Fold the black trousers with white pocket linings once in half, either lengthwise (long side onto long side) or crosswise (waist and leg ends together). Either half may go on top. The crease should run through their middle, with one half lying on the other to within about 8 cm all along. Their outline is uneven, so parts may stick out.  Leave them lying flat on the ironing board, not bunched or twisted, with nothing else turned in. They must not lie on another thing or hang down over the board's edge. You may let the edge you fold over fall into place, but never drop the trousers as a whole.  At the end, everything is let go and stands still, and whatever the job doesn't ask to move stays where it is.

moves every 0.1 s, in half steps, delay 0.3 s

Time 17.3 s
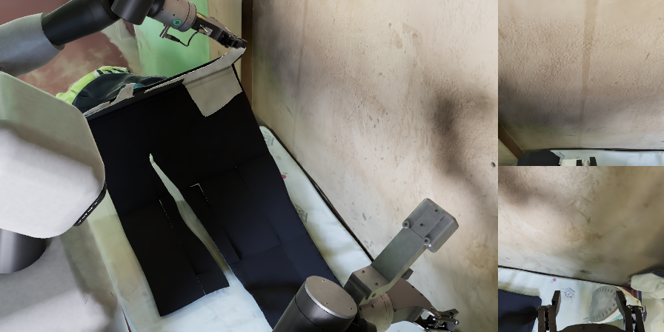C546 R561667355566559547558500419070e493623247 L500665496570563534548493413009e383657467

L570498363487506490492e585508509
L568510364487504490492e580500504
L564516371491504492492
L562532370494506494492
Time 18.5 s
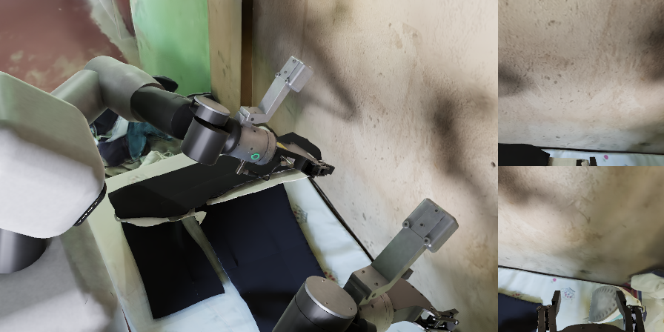C546 R561667355566559547558500419070e493623247 L538687423577559524545476414009e435665464

L529626429e553528454
L526626446506502506492
L522632448508502507492
L517628454508500507492
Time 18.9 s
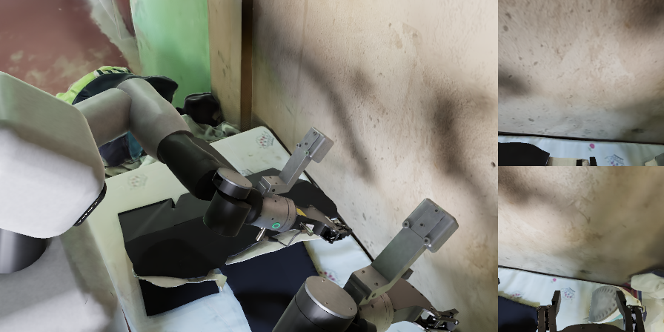C546 R561667355566559547558500419070e493623247 L545711408577559524545476414009e448673454

L513622461509500508492
L511602472509500508492
L508588477509500505492
L507564483505500503492
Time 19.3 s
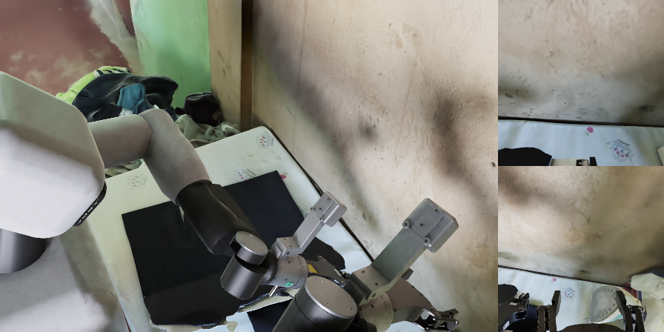C546 R561667355566559547558500419070e493623247 L550736399575560528546484412009e455681444

L506550485503500504492
L505522491
L503506495
hold
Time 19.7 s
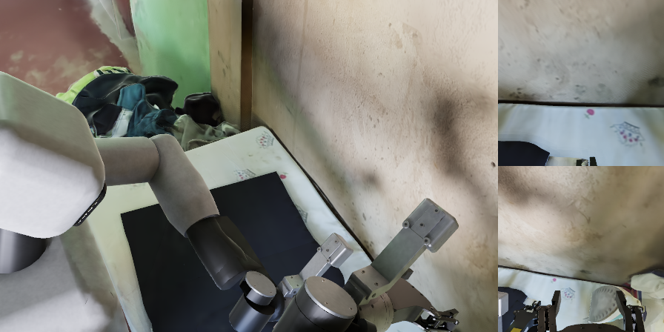C546 R561667355566559547558500419070e493623247 L551751396573561531546490412009e458687436

L501498498
L501496498
L501496498
hold
